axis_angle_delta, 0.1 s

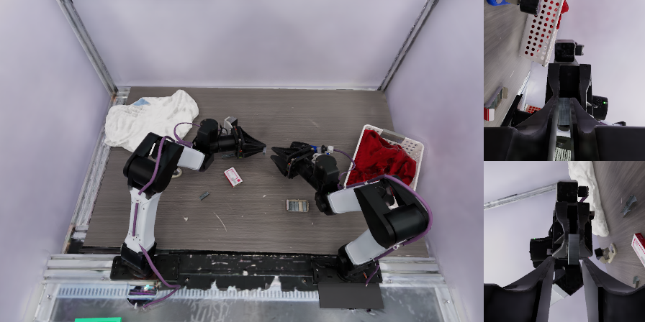R 338 -97 139, 80 57 -19, -26 5 -96, 31. L 373 -50 123, 23 -96 -13, 29 -6 96, 11. Camera -166 -1 948, 50 2 -86, 1 -100 -1

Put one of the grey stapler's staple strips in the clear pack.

right position: 0.0 0.0 0.0; rotation: -0.74 -0.47 0.49 0.2; gripper: 3.0
left position: 0.0 0.0 0.6; rotation: -0.30 -0.94 -0.14 1.0; gripper: 0.9
